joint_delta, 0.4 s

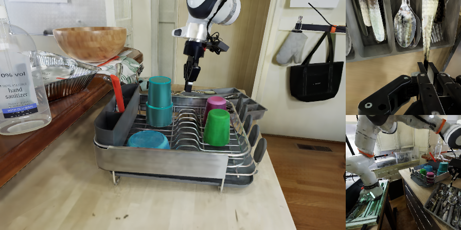R joints -6 33 -12 -89 23 117 -62, 674 -137 119, 2 24 -97, -56 81 19, 8. Camera 422 630 405, 33 -83 -44, -92 -39 4

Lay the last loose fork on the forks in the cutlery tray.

R483329486182474665375492
